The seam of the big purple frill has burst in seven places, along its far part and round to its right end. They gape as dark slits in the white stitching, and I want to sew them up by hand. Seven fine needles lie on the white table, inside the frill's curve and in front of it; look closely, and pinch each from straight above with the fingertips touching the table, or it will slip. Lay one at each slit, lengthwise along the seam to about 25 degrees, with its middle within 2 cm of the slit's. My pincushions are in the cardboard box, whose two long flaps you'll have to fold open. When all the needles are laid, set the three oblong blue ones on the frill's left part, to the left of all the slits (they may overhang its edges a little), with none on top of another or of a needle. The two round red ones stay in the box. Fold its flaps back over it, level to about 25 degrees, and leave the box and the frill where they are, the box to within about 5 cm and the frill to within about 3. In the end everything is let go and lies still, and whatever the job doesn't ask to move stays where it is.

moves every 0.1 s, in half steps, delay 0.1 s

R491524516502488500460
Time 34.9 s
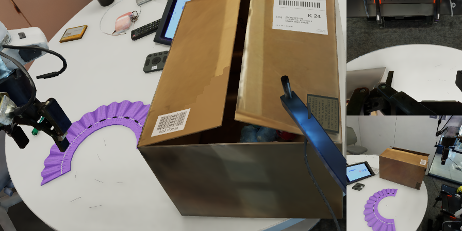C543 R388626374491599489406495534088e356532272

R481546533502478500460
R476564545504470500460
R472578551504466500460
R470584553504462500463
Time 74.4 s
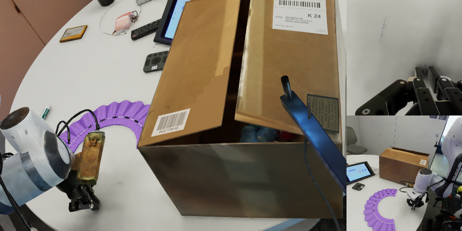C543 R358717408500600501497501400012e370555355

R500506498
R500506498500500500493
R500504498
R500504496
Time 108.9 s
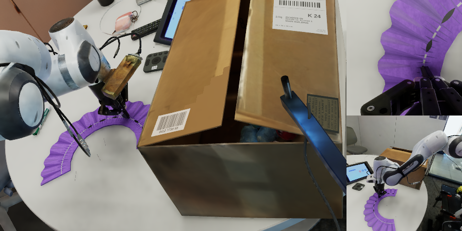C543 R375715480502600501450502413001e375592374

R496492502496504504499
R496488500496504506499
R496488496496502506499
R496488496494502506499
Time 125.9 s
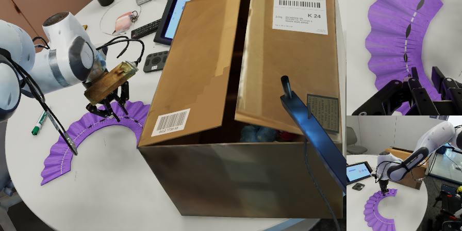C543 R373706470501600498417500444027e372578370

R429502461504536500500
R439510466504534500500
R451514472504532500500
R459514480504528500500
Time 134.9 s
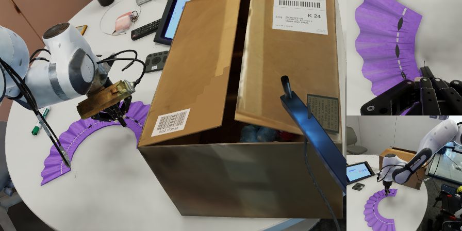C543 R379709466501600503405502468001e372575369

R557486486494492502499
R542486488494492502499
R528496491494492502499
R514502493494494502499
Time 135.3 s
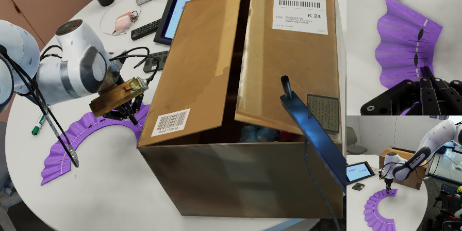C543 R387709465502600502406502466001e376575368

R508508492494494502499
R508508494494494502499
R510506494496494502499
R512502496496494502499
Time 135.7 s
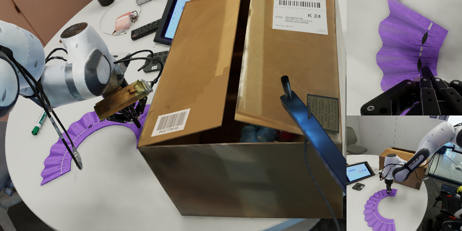C543 R387713464501600501406502466001e376577369

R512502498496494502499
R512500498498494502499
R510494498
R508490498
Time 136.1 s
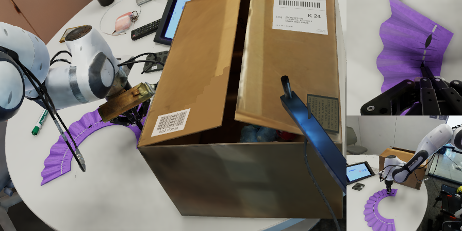C543 R388716464501600500406501465001e377579370

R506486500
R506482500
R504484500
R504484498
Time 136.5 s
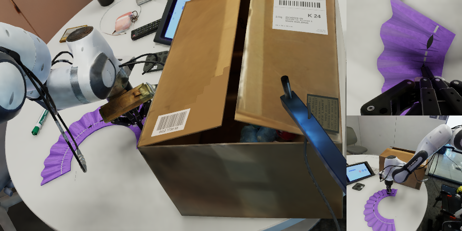C543 R389716464501600501406501465001e377580370

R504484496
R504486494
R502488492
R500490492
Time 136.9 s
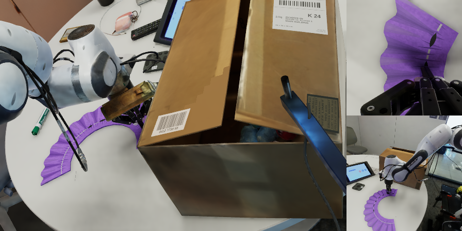C543 R390715465500600501407501463001e378579370

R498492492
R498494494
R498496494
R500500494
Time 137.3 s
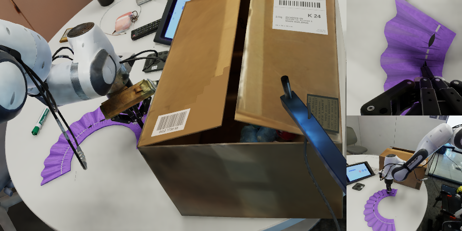C543 R389714465500600500407500463001e378579370

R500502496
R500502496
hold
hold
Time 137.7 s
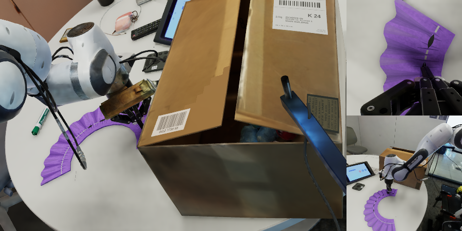C543 R389714464500600500407500463001e378579369

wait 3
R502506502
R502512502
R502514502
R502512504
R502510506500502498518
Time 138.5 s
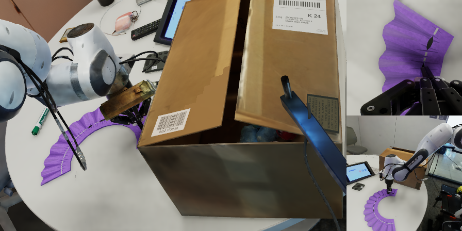C543 R389714463500600499407500463001e378578369

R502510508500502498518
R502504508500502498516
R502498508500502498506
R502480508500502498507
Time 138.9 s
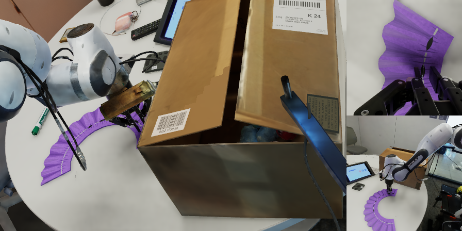C543 R389714463500600499407500463020e378578369

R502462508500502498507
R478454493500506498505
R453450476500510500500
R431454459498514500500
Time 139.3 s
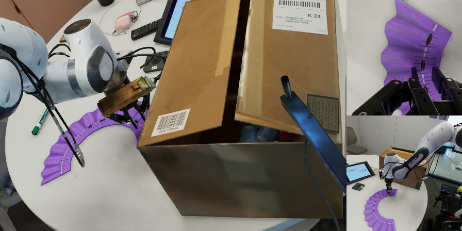C543 R388709464500600500407500463027e376575368

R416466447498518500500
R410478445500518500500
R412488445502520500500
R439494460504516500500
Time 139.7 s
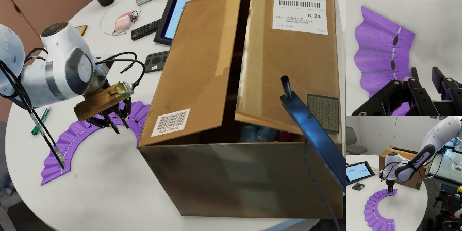C543 R374706457500600498405500469027e372568365

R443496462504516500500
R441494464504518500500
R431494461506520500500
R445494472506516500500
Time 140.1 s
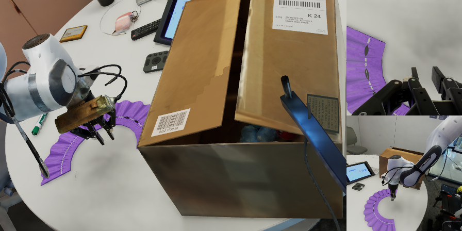C543 R366706451500600497404500473027e368565363

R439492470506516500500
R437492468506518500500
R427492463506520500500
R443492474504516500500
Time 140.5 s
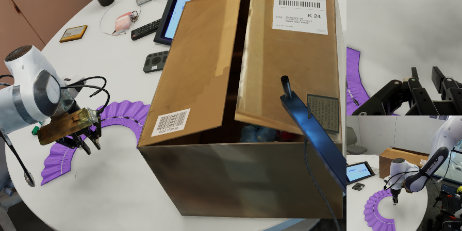C543 R355706445501600498402501479027e362561361

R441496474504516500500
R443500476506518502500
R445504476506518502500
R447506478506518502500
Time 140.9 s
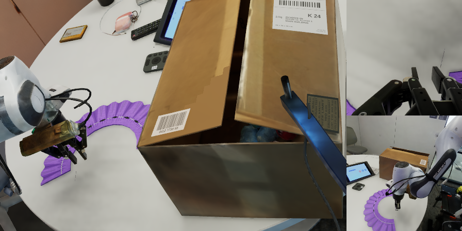C543 R346707439501600497401501484027e358560359

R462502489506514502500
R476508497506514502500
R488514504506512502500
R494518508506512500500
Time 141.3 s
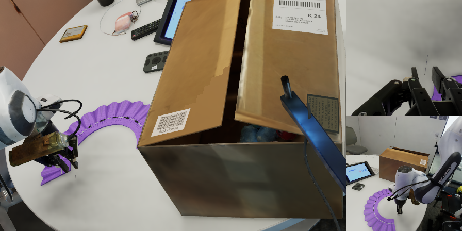C543 R341708436501600497401501488027e355559359

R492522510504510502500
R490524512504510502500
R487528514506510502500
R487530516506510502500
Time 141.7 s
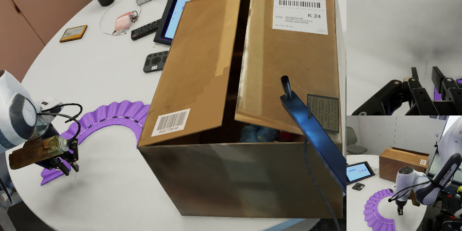C543 R341710435501600497401501489027e355560359

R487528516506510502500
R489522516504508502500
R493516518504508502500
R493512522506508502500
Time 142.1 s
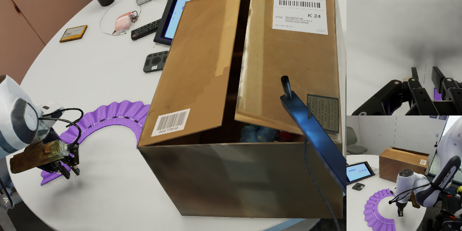C543 R340713434501600497400501490027e354561360

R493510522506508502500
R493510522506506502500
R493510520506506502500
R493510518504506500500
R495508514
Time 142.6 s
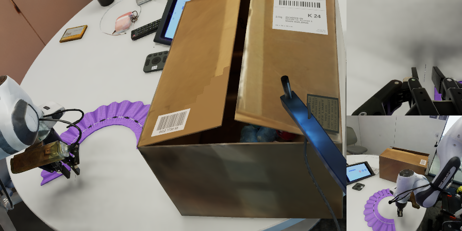C543 R340713435501600499400501493027e354562361

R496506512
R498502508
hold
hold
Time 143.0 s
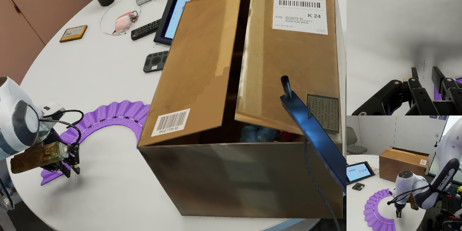C543 R339714437501600500400501494027e353563361

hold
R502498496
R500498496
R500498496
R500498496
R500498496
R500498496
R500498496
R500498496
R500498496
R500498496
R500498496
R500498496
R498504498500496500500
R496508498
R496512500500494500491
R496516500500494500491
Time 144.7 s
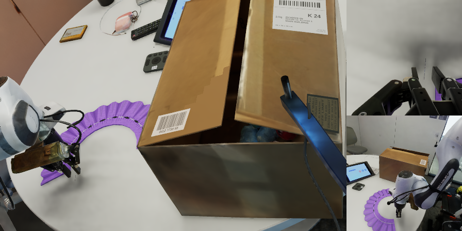C543 R339714437501600500400501494024e353563361

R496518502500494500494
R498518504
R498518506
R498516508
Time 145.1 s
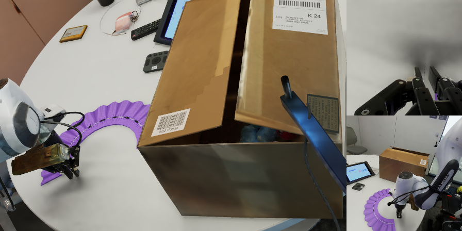C543 R339716436501600499400501494018e353564362

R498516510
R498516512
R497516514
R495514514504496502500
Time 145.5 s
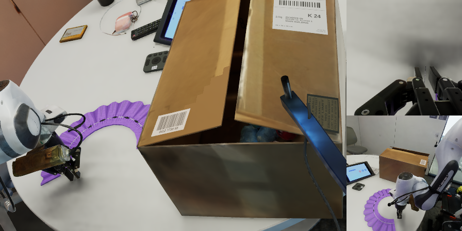C543 R339717435501600498400501494018e353564362

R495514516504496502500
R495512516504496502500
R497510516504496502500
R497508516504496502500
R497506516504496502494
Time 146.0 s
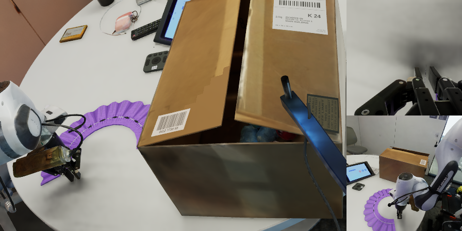C543 R339717435501600499400501494018e353564362

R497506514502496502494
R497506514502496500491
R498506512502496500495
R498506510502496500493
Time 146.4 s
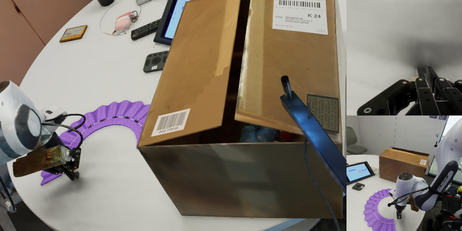C543 R339717436501600499400501494007e353564362

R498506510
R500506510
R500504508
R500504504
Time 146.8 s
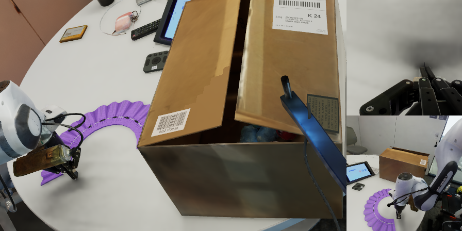C543 R339717437501600500400501492004e352565363

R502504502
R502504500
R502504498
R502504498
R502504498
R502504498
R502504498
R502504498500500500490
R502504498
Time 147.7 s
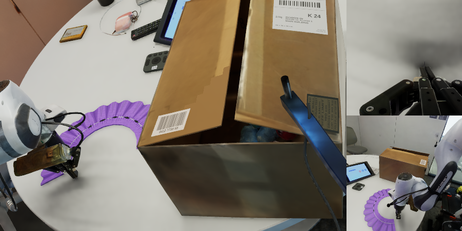C543 R339717437501600500400501492004e352565363

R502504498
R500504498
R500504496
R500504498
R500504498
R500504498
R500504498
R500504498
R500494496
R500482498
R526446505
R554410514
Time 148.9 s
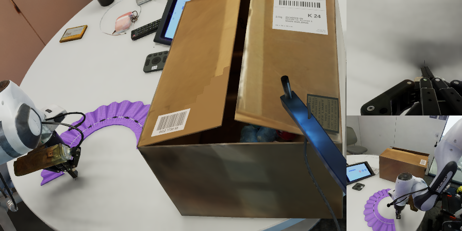C543 R339717438501600500400501492001e354564362

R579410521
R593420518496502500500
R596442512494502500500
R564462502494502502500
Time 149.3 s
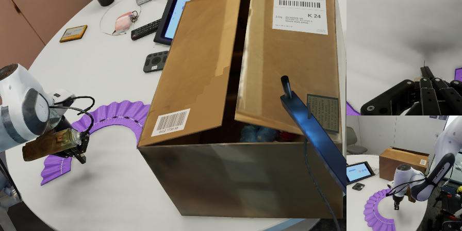C543 R351709443501600502400501492001e358562361

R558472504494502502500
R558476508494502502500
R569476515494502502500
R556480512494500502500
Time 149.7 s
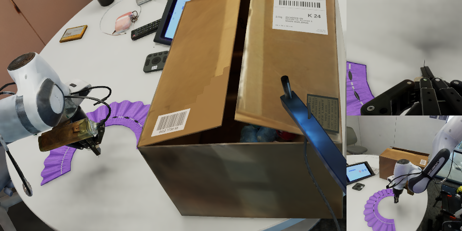C543 R363707445501600502400501493001e364561361

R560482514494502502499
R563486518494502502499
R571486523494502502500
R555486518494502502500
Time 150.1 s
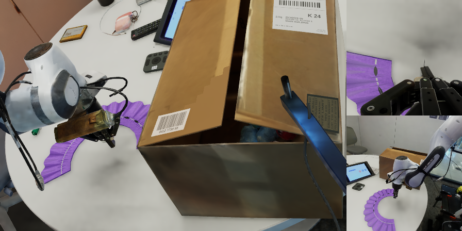C543 R375707448502600502400502493001e369562362

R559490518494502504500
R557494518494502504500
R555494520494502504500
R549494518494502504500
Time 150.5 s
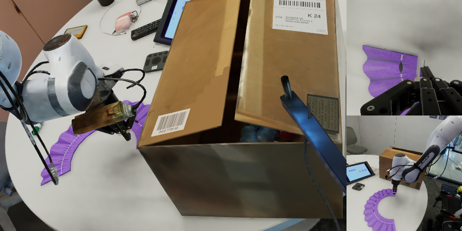C543 R386708451502600502400502494001e373565363

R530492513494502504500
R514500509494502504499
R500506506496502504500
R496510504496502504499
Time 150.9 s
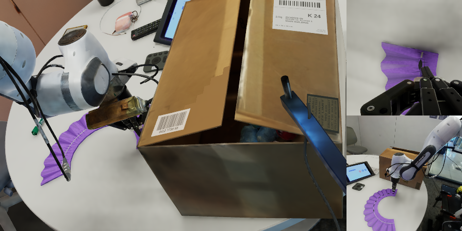C543 R391709453502600502400502494001e376568364

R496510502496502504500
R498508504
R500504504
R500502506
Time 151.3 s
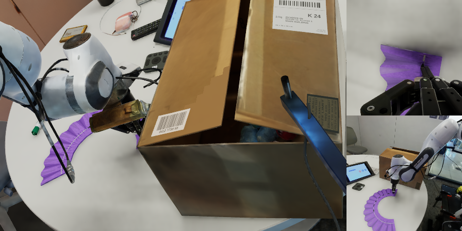C543 R392713453502600500400502494001e377571366

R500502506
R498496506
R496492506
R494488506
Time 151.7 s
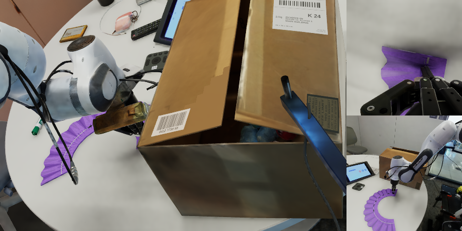C543 R392716453502600500400502494001e377572367

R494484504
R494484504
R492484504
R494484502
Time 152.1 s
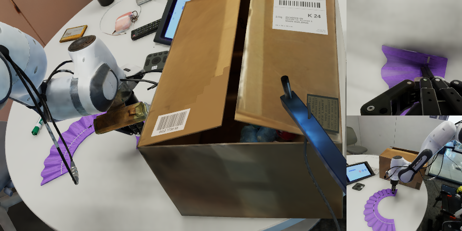C543 R392715454501600500400501495001e377573367

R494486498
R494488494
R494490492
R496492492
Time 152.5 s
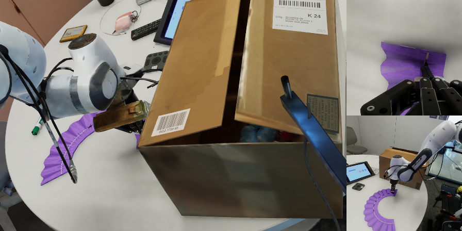C543 R392714454500600501400500495001e377572367

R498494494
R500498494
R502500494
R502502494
